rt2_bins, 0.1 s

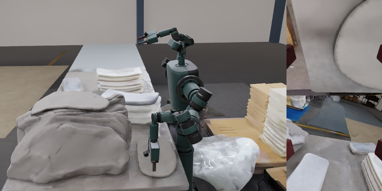R 239 -468 629, 94 -15 -30, -7 -96 25, 86. L 249 424 93, 1 0 -100, -2 -100 0, 86. Camera 441 1714 971, -10 -93 -34, -99 11 0

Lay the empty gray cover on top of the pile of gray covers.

0 146 147 123 103 132 136 0 128 128 128 128 128 128 0
